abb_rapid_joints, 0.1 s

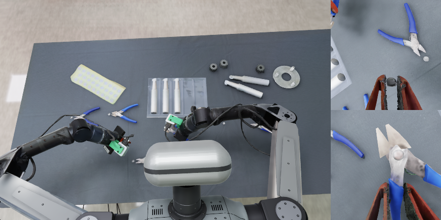R joints 22 154 -61 -26 -69 37, 364 -16 98, 7 38 -92, 84 -52 -15, 14. L joints -24 115 -52 -3 51 80, 326 204 143, -3 -58 -81, -69 60 -41, 10. Camera 28 43 1165, 39 -1 -92, -7 -100 -2
T_ROB_R: MoveAbsJ [21.9,154.5,-61.0,-26.3,-69.2,37.4], vmax, fine, tool0;
T_ROB_R: g_MoveTo 14.5;
T_ROB_L: MoveAbsJ [-23.7,115.4,-52.2,-3.0,51.2,80.4], vmax, fine, tool0;
T_ROB_L: g_MoveTo 10.4;

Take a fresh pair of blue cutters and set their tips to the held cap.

T_ROB_R: MoveAbsJ [20.6,159.8,-64.9,-26.8,-76.4,38.6], vmax, fine, tool0;
T_ROB_R: g_MoveTo 0.0;
T_ROB_L: MoveAbsJ [-23.1,106.9,-49.2,0.6,57.4,82.8], vmax, fine, tool0;
T_ROB_L: g_MoveTo 0.0;
